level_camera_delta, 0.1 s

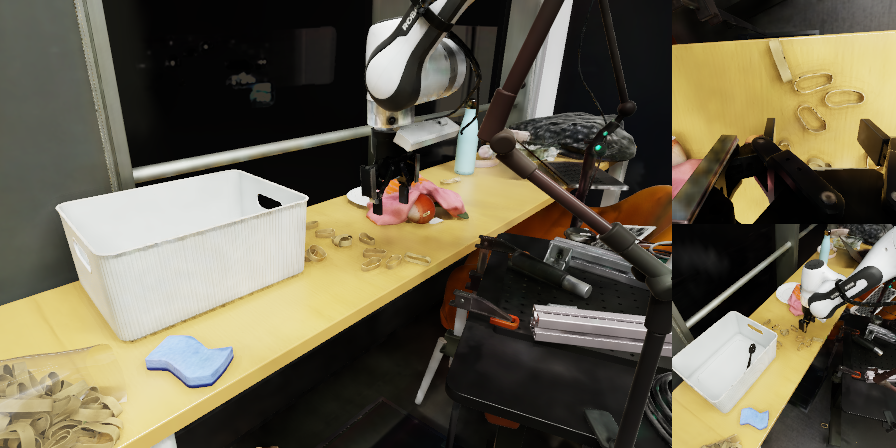R 112 306 843, 6 100 5, -75 7 -66, 73. Camera 430, 0 38 93, 100 0 0

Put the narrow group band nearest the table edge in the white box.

R559551492495470505499
